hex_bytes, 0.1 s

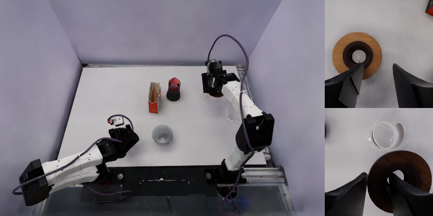R 260 777 587, 5 78 62, 99 -13 8, 34. L -184 872 361, -9 56 82, 96 -17 22, 48. Camera 953, 0 86 51, 100 0 0

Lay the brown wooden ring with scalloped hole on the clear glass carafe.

7F57FD802800800800FFF8008008008008008006BE
